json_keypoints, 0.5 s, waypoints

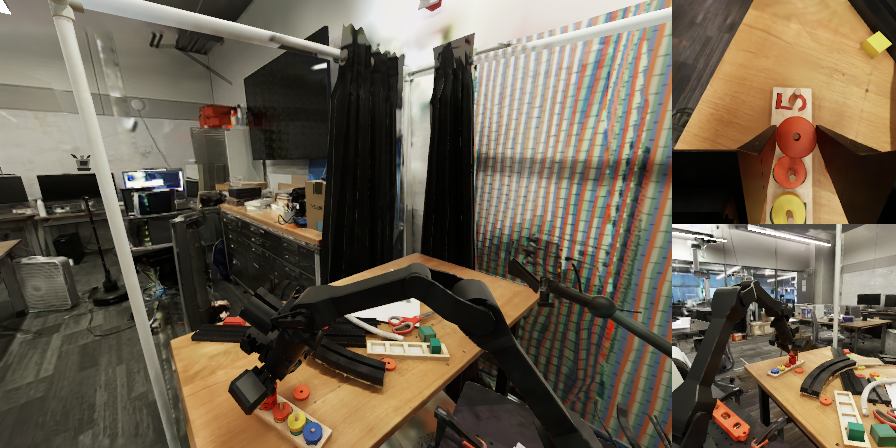R 494 234 66, 51 10 -86, 22 -98 1, 34. Camera 49 460 524, 69 -68 -24, -71 -71 -2
{"arm": {"points": [432.9, 221.7, 169.1, 488.0, 260.4, 66.2, 499.6, 207.8, 66.7]}}

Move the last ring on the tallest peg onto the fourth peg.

{"arm": {"points": [433.2, 221.8, 163.2, 488.6, 258.6, 60.3, 499.4, 209.8, 60.7]}}
